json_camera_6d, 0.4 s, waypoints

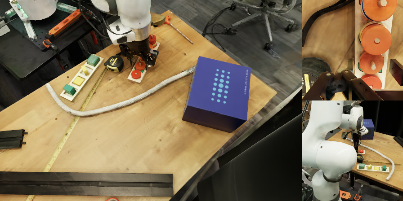R -43 -136 759, 0 45 90, 93 33 -17, 53. Camera 644, 0 -45 -89
{"arm": {"position": [-0.043, -0.136, 0.759], "rotation": [0.373, -0.830, 0.413, 0.928, 0.334, -0.166], "gripper": 0.053}}

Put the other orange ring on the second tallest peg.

{"arm": {"position": [-0.042, -0.135, 0.759], "rotation": [0.372, -0.829, 0.418, 0.928, 0.333, -0.165], "gripper": 0.053}}
